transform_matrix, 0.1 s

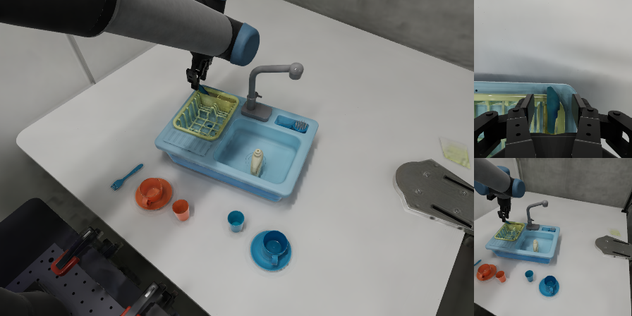R 676 211 143, -6 21 -98, 97 25 0, 40. Camera 171 -317 742, 47 36 -81, 61 -79 0
matrix: -0.245 0.968 -0.055 0.676 0.945 0.252 0.210 0.211 0.217 -0.001 -0.976 0.143; gripper: 0.040

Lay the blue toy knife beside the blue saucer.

matrix: -0.248 0.967 -0.057 0.675 0.944 0.255 0.210 0.214 0.218 -0.002 -0.976 0.132
